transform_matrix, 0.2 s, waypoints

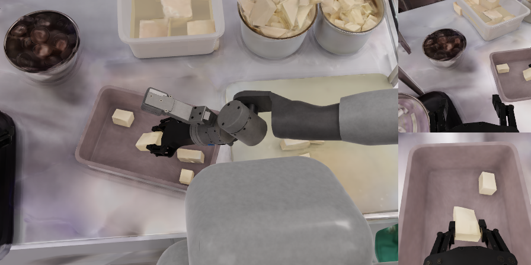R 393 154 57, 22 68 -70, 95 -31 0, 37. L 360 439 233, 76 -31 -57, -37 -93 1, 72. Camera -32 81 1051, 40 -2 -92, -6 -100 0
right matrix: 0.213 0.951 0.223 0.393 0.665 -0.308 0.680 0.154 0.716 0.004 -0.699 0.057; gripper: 0.037
left matrix: 0.537 -0.372 0.757 0.360 -0.202 -0.928 -0.312 0.439 0.819 0.015 -0.574 0.233; gripper: 0.072

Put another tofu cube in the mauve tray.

right matrix: 0.214 0.952 0.218 0.391 0.666 -0.306 0.681 0.157 0.715 -0.001 -0.699 0.037; gripper: 0.036
